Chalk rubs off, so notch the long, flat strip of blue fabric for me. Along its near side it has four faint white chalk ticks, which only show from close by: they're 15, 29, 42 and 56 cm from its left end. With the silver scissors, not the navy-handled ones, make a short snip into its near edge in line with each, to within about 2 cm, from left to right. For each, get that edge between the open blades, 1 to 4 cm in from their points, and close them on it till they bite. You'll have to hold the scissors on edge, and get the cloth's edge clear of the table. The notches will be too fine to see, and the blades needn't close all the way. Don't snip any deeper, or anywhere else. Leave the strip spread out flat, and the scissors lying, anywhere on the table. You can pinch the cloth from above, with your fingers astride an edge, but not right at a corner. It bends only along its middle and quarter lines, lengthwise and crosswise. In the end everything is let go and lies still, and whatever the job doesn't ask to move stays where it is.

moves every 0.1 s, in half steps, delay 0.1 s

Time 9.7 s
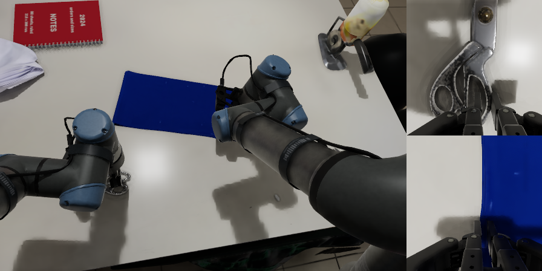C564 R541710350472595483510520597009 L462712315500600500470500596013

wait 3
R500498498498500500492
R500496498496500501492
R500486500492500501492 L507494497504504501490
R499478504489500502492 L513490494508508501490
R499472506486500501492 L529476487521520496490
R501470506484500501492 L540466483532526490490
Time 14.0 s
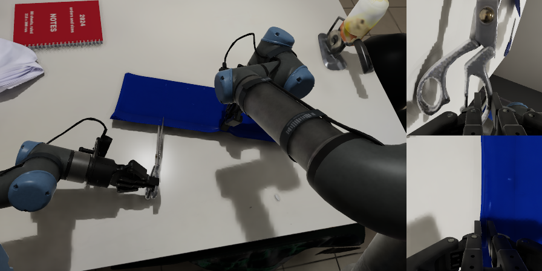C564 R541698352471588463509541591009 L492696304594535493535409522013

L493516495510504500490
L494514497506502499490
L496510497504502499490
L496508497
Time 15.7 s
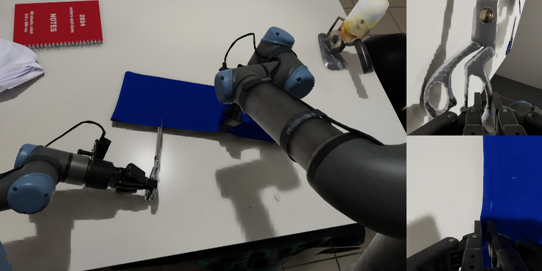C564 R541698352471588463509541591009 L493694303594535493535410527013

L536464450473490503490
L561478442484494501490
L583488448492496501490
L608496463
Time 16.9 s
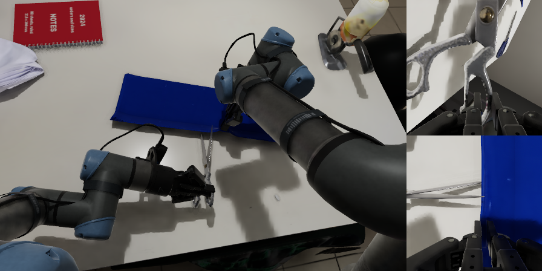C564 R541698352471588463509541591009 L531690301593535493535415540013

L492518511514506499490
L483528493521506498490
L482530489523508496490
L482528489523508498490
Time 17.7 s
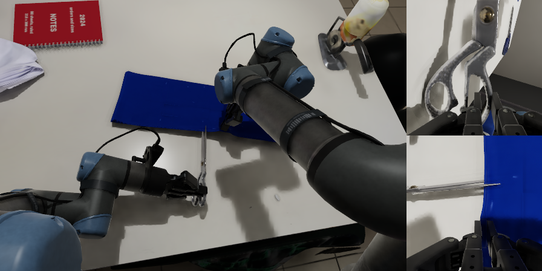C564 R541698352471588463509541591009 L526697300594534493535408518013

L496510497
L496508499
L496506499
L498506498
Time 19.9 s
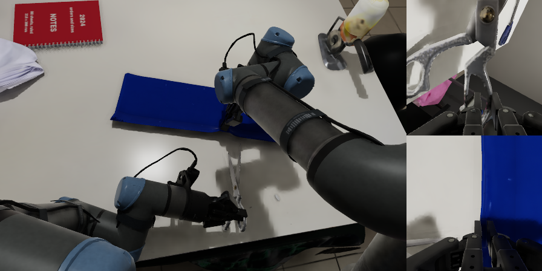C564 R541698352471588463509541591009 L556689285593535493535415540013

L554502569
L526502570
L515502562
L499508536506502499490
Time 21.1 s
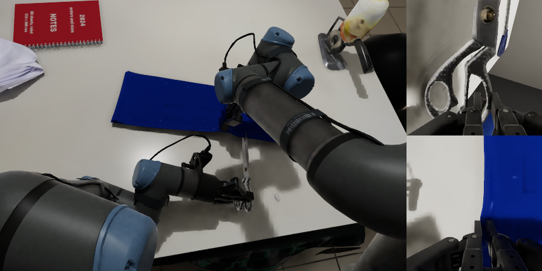C564 R541698352471588463509541591009 L559697297594534493535408518013

L494510499
L496508499
L498508500
L498506500
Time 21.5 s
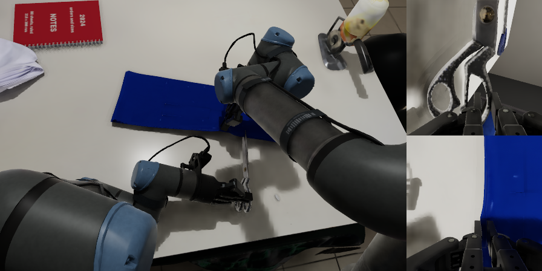C564 R541698352471588463509541591009 L558697297594534493534407516013

L498506500
L498506500
L498506500
L498506500
L498506500
L502500500495498503490
L506492501489496502490
L513476494479492504490
L519462487471490503490
L525458464471492505490
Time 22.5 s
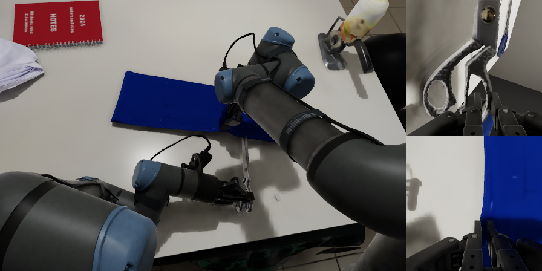C564 R541698352471588463509541591009 L560694296593535493535411528013

L528466446473496503490
L548480440484510501490
L564490449492522501490
L581496478500530500490
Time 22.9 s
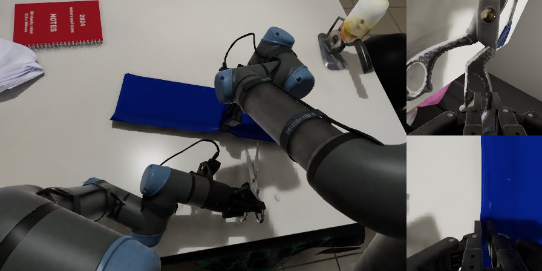C564 R541698352471588463509541591009 L568690287592535485538415537013

L583498501500530500490
L571498533500522500490
L556500547500514500490
L533500553500506500490
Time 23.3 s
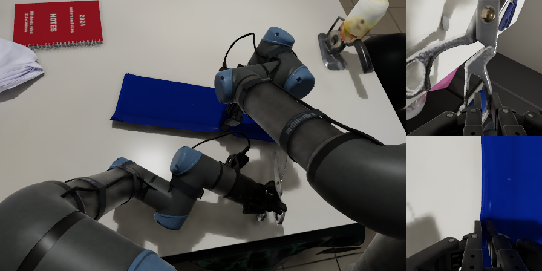C564 R541698352471588463509541591009 L581690290589536472544416531013

L524502549
L505510527507504497490
L495518515513504494490
L482526497520508491490
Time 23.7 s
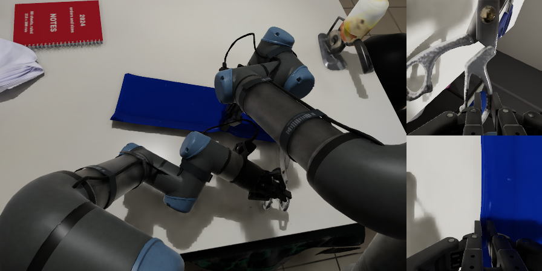C564 R541698352471588463509541591009 L583691296589535471543414526013

L479530494522508492490
L479528492522508492490
L483526493520506493490
L487520496513506494490
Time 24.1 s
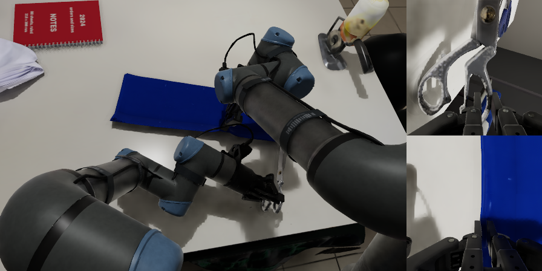C564 R541698352471588463509541591009 L580696295589535471539409513013

L491514496511504498490
L494508499504502499490
L494510499504502501490
L496508501
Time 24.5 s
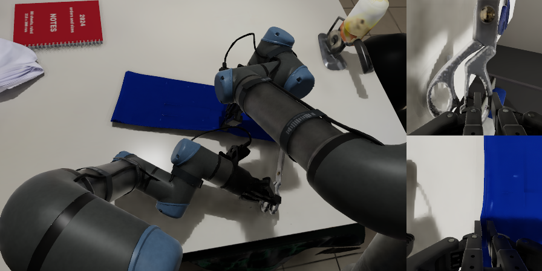C564 R541698352471588463509541591009 L579697295589534471538408507013

L498508502
L498506502
L498506500
L498506500
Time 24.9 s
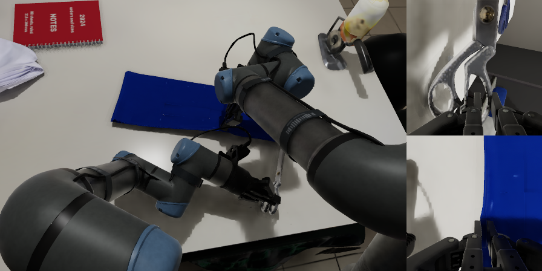C564 R541698352471588463509541591009 L579698295589534470538408506013

L498506500
L498504500
L498504500
L502498500493496503490
L506490499489494504490
L514474490478490508490
L518460481472490509490
R500504498 L504460458474488511490
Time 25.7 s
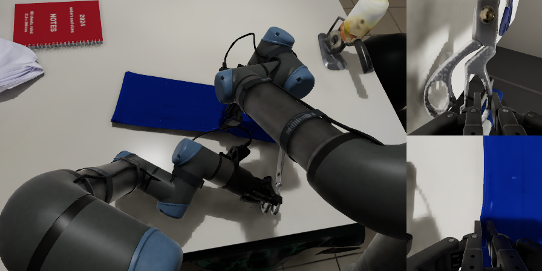C564 R541698352471588463509541591009 L581694294589535471541411519013

R500506498502500500492 L485472436482486511490
R499520494510500500492 L453490426497484514490
R499530492517500497492 L433500431509480516490
R498538489523500496492 L410510461515476527490
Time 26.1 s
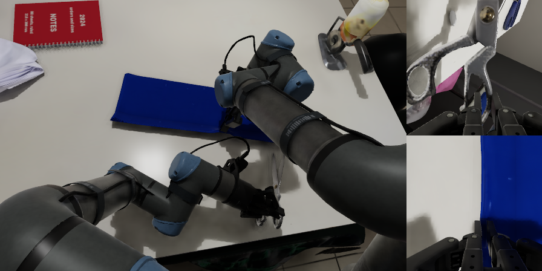C564 R541702351471590468509536593009 L574692282588541477546416528013

R498540489525500496492 L399512487516470533490
R498536489522500500514 L394516513515468541490
R498530491518500499500 L393518517512466543490
R499514496510500500518 L411522522511470553490
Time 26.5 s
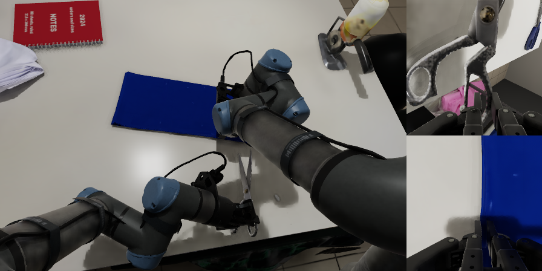C564 R541708349472594480509523597020 L556695281578562499560426531013

R498504498504500499507 L421524518510474559490
R502474500502500500506 L440530515506482566490
R502454500 L444532516502482567490
R520416500502500500514 L448534517496486568490
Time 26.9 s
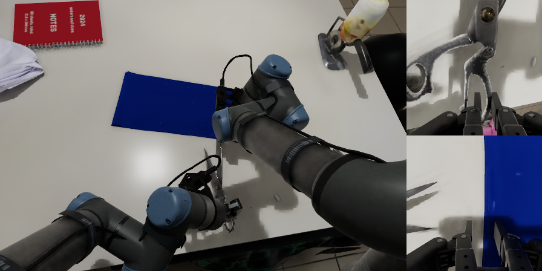C564 R541706348472594482509521597029 L543701285547588510580453538013

R539396499500500500512 L444534516492486568490
R570374497500500500531 L455534512488490557490
R584372495502500500521 L464534510487492548490
R593372493502500500538 L481530505488496532490
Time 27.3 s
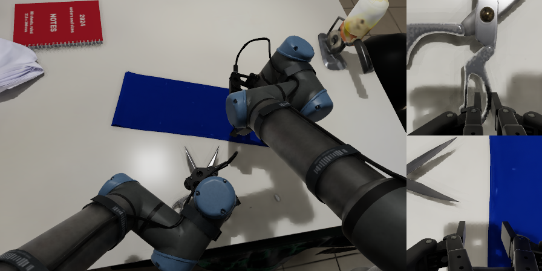C564 R552686348473594482509521597056 L534707287511599506588488546013

R591378492502500500525 L491524502492498523490
R568406494500500500527 L500518500496498511490
R549434497500500500515 L502512500497500508490
R521470498500500500506 L500504500
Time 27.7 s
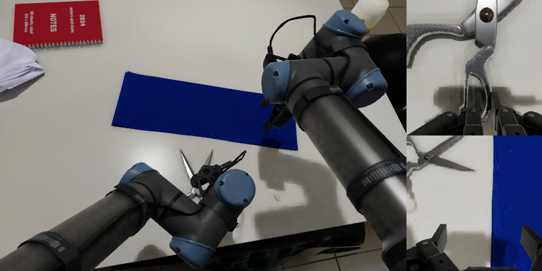C564 R565669346473594482509521597088 L533711287500600502588499547013

R510486500
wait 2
L502500500
L504500503
L506498503500500500514
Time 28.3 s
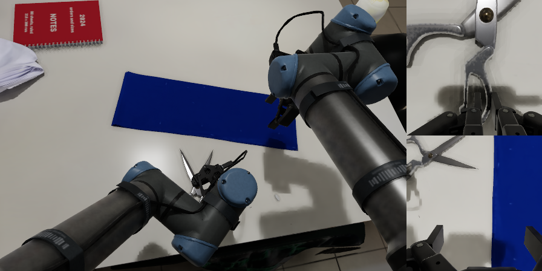C564 R566667346472594482509521597088 L533711287499600501588500547013

L506498503500500500506
L502482500500500500509
L500470500
L487436494500498500516
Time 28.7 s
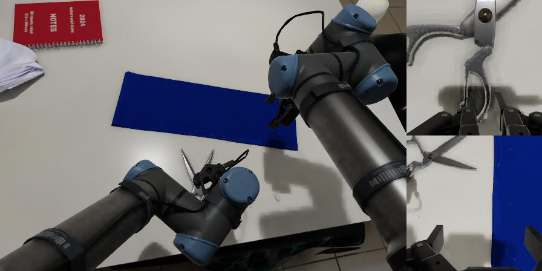C564 R566667346472594482509521597088 L534708287499600501588500547022

L476414487502498500515
L461392479502498500538
L452390473500500500526
L459412478500500500532
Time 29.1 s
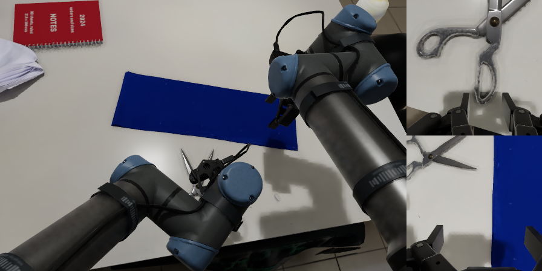C564 R566667346472594482509521597088 L528691284499600502588500547050

L470438484500500500520
L487476492500500500509
L492490497
hold
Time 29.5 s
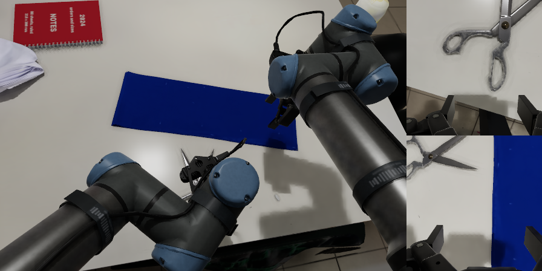C564 R566667346472594482509521597088 L524683282499600502588500547070

hold
hold
hold
hold
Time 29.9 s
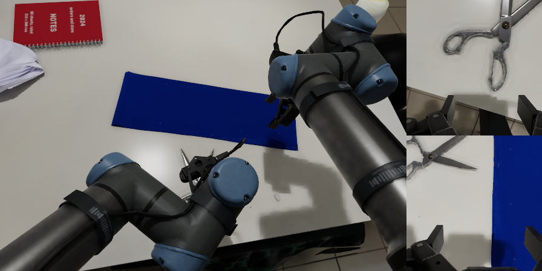C564 R566667346472594482509521597088 L524683282499600502588500547070

hold
hold
hold
hold
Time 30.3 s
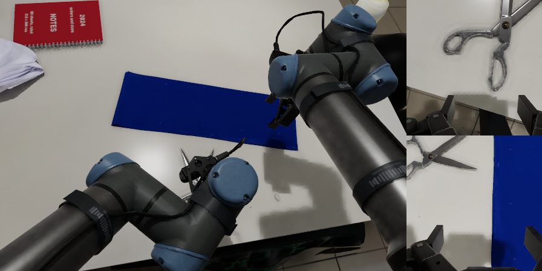C564 R566667346472594482509521597088 L524683282499600502588500547070

hold
hold
hold
hold
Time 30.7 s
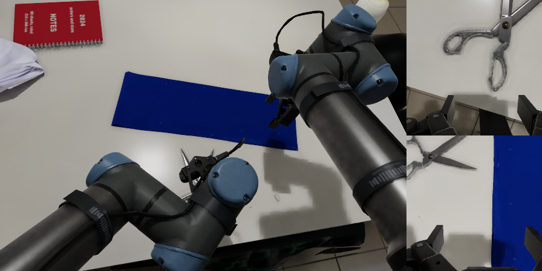C564 R566667346472594482509521597088 L524683282499600502588500547070

done
